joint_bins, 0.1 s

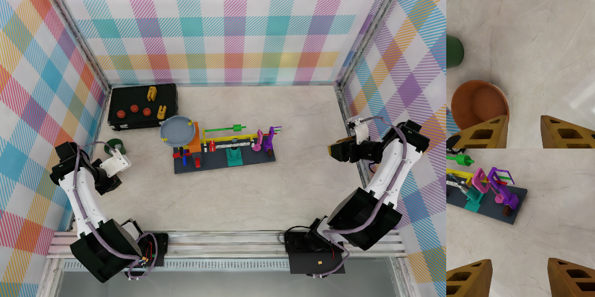R joints -41 77 74 -82 -50 -64, 257 -355 240, 54 54 -64, 51 -82 -26, 43. L joints 36 61 52 -66 17 83, 195 385 144, 36 -10 -93, -73 -65 -21, 24. Camera -163 1 960, 50 1 -87, -1 -100 -1

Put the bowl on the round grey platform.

128 128 128 128 128 128 119 132 128 125 131 127 131 68
